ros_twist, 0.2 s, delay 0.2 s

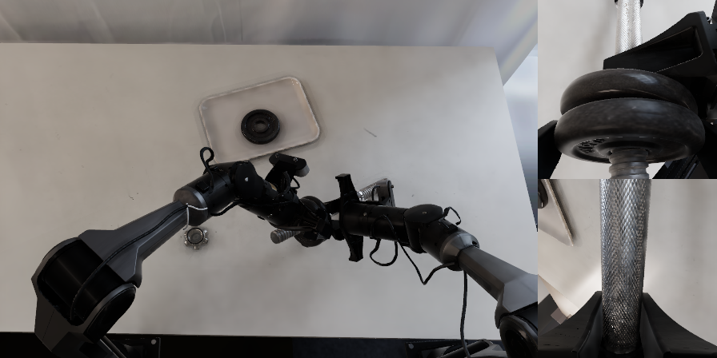R 274 -73 114, 33 66 -67, -80 -19 -57, 24. L 248 -39 138, -4 -58 -82, -48 -71 52, 94. Camera -14 21 930, 41 1 -91, 1 -100 -1

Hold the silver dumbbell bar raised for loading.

right_twist: {linear: {x: -0.001, y: -0.002, z: 0.000}, angular: {x: 0.00, y: 0.00, z: 0.00}}
right_gripper: {position: 0.000}
left_twist: {linear: {x: -0.003, y: 0.007, z: -0.001}, angular: {x: 0.02, y: 0.01, z: -0.02}}
left_gripper: {position: 0.077}
